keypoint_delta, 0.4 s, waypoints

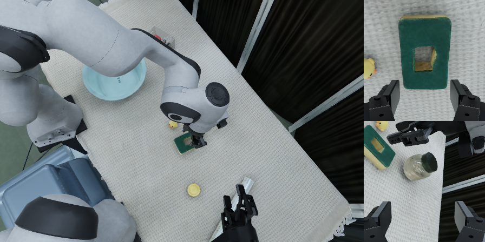R 157 802 17, -6 46 88, 42 -79 44, 62. L 33 929 226, -19 98 -10, 44 0 -90, 50. Camera 1039, 1 96 29, 100 -1 0

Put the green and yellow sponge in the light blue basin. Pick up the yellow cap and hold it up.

R471568491476450533536471499 L500500500502500496498500504
